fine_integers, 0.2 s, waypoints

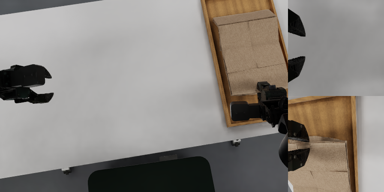R 395 -396 77, 43 -17 -89, 90 0 44, 14. L 494 264 141, 16 -38 -91, -99 0 -17, 45. Camera 229 12 996, 22 -3 -98, -14 -99 0
39470,-39647,7702,19419,18617,2741,1357,49422,26426,14088,20316,-21090,5850,4495

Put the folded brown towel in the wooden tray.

37418,-39716,4208,19532,18788,2417,0,49403,26424,14071,20314,-21090,5846,4472
